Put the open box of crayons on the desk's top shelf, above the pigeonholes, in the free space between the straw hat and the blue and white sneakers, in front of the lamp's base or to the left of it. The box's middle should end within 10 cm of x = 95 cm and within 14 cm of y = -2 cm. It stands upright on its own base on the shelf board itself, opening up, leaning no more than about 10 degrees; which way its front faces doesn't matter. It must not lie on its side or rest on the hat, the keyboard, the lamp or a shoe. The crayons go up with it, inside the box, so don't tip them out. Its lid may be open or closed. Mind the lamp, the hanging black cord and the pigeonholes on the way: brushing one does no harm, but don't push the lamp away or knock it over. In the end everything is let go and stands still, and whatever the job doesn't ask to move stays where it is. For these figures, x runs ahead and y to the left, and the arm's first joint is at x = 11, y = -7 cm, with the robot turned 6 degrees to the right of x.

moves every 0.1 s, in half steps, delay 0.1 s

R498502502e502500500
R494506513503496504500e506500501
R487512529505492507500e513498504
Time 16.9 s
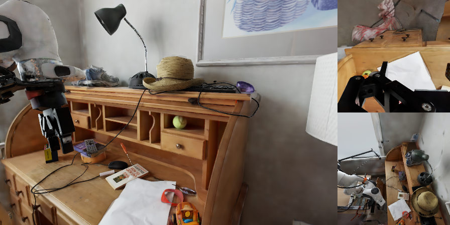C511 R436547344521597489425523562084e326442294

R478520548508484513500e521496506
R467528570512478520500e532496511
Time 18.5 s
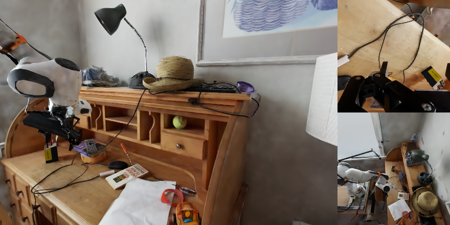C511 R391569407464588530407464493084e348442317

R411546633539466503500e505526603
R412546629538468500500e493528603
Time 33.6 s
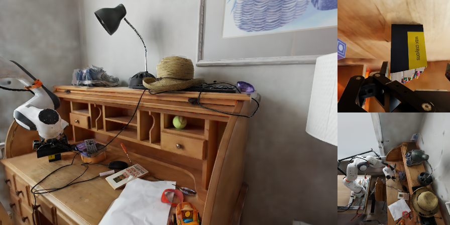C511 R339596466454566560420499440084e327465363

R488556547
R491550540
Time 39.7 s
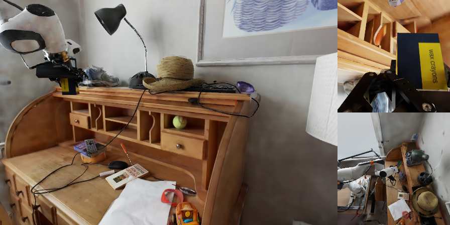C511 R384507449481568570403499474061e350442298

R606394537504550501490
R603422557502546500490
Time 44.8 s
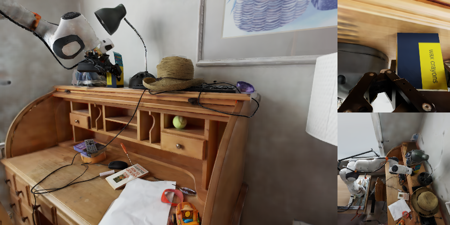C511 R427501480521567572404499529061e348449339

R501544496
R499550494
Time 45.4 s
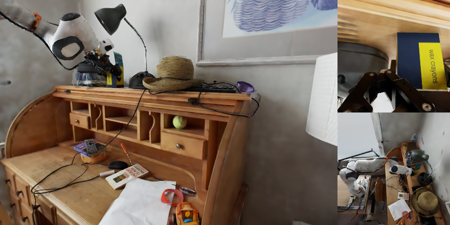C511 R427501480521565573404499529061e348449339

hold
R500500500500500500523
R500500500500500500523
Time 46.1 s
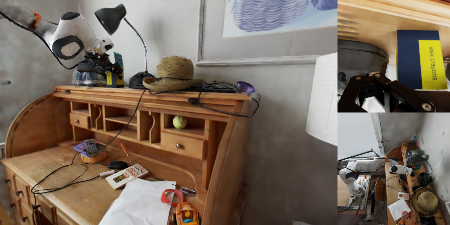C511 R427500480522565573404499529084e348448339

R500508500
R500508500
R500508500
R500508500
R500508500
R500508500
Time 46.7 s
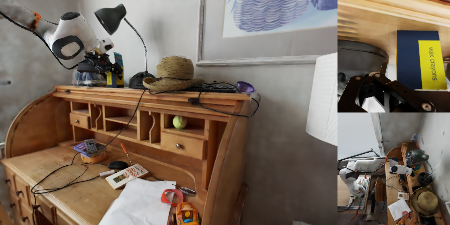C511 R427500480521565573404499529084e348448339

R496500487
R489492473
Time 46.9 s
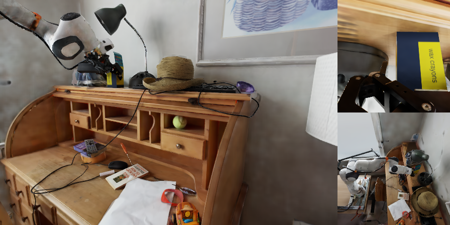C511 R427501480521565573404499529084e348448339

R483480446
R474470421
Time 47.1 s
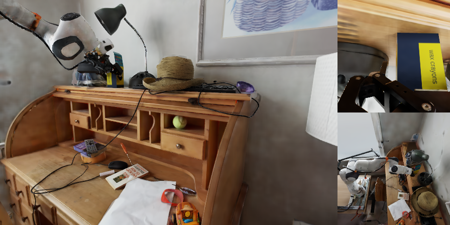C511 R427501480522566572404500529084e348448338

R467460400
R461456389
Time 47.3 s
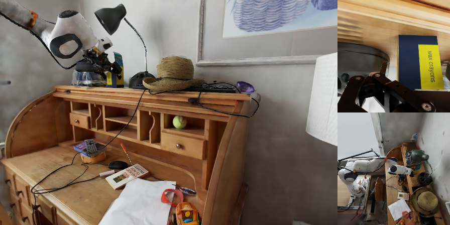C511 R427500476522566572404501529084e348447335

R458460398
R460468409
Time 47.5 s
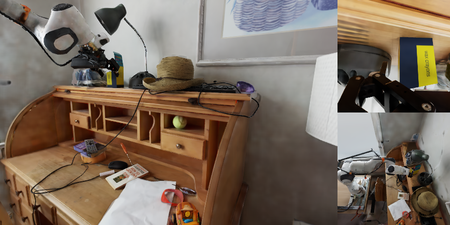C511 R426497471522566571404501529084e347445329

R467480437
R475488462
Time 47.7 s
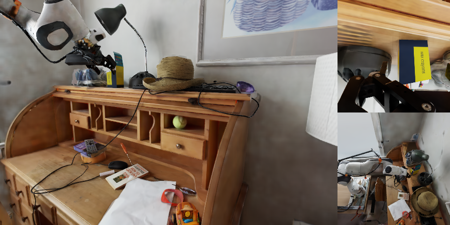C511 R424494463522567571404500529084e347443321

R481492481
R486494490
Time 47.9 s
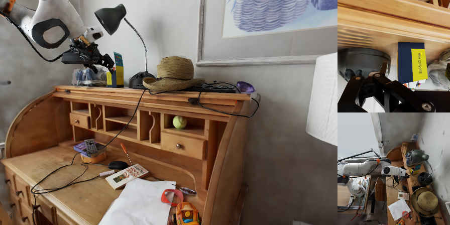C511 R422494461521567572404499528084e347442317

R489492494
R491490495
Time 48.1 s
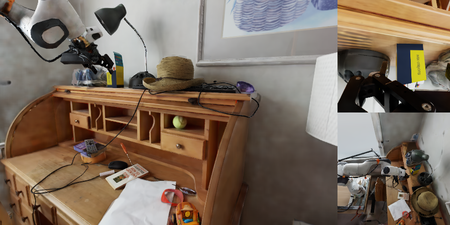C511 R422494460521567572404499528084e347442317

R493488495
R495490495
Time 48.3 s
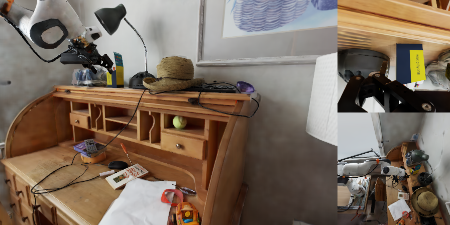C511 R421494460521566572404499529084e347442316

R497494496
hold
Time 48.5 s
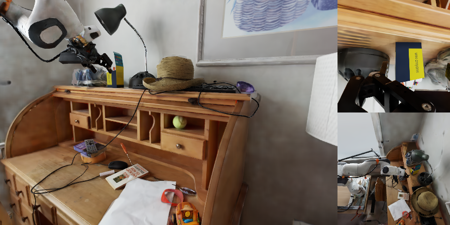C511 R421493460521566572404499529084e347442315

hold
hold
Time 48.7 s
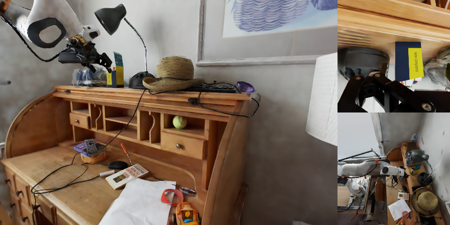C511 R421493459521565573404499529084e347442315

hold
hold
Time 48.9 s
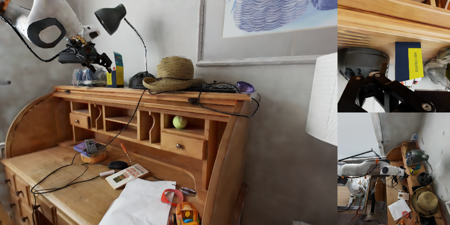C511 R421493459521565573404499529084e347442315

hold
hold
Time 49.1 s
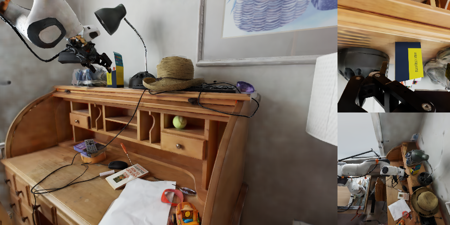C511 R421493459521565573404499529084e347442315

hold
hold
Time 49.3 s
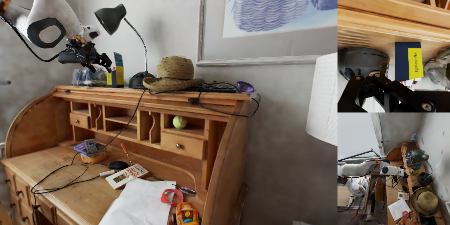C511 R421493459521565573404499529084e347442315

hold
hold
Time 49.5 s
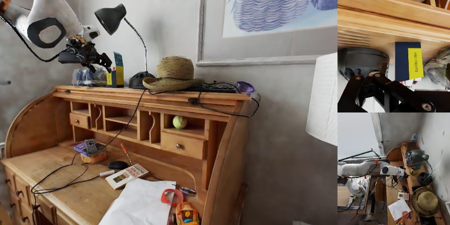C511 R421493459521565573404499529084e347442315

hold
hold
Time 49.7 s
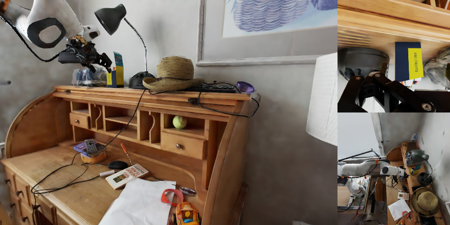C511 R421493459521565573404499529084e347442315

hold
hold
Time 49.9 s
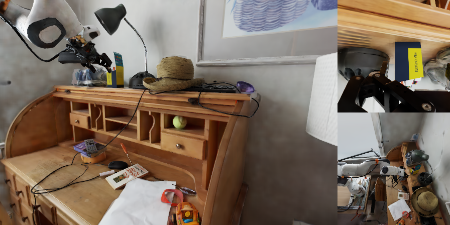C511 R421493459521565573404499529084e347442315

hold
hold
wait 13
done
